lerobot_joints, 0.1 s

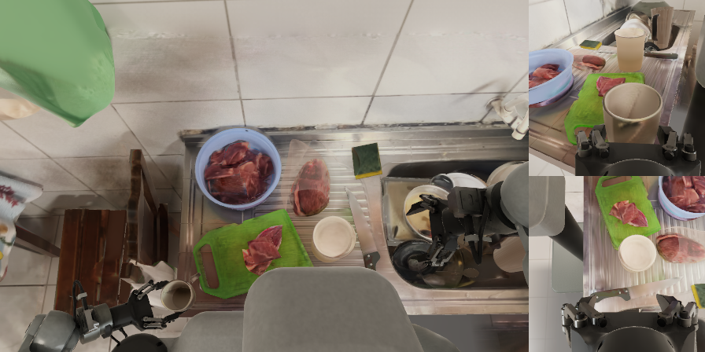R joints -37 -67 12 123 76 1 -78, 232 -278 353, 1 26 -97, 100 -2 1, 89. L joints 162 -45 -88 -132 -34 -20 51, 138 223 120, 31 -80 -50, -93 -36 -1, 70. Camera 61 17 1166, 35 0 -94, -1 -100 0
{"right_j1.pos": -37.1, "right_j2.pos": -67.0, "right_j3.pos": 12.3, "right_j4.pos": 122.6, "right_j5.pos": 76.1, "right_j6.pos": 1.2, "right_j7.pos": -78.1, "right_grip.pos": 99, "left_j1.pos": 161.6, "left_j2.pos": -44.6, "left_j3.pos": -88.2, "left_j4.pos": -131.7, "left_j5.pos": -34.1, "left_j6.pos": -19.6, "left_j7.pos": 50.7, "left_grip.pos": 78}

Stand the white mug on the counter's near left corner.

{"right_j1.pos": -37.1, "right_j2.pos": -67.0, "right_j3.pos": 12.3, "right_j4.pos": 122.6, "right_j5.pos": 76.1, "right_j6.pos": 1.2, "right_j7.pos": -78.1, "right_grip.pos": 100, "left_j1.pos": 161.6, "left_j2.pos": -44.6, "left_j3.pos": -87.7, "left_j4.pos": -131.7, "left_j5.pos": -34.0, "left_j6.pos": -19.7, "left_j7.pos": 50.5, "left_grip.pos": 32}
